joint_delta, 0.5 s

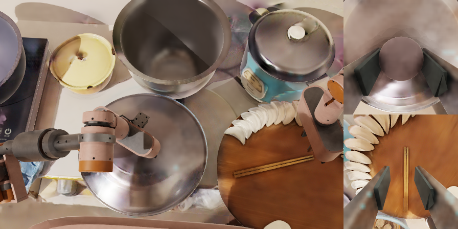R joints 140 -73 -115 -106 34 144 108, 369 -323 258, 5 -17 -98, -96 -28 0, 32. L joints -121 -92 165 -122 -21 120 -59, 345 88 252, 23 -13 -97, -47 -88 0, 44. Camera 60 -11 1066, 40 3 -91, 7 -100 0

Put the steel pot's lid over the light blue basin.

R498498498498500500501499 L559507474539568455574456
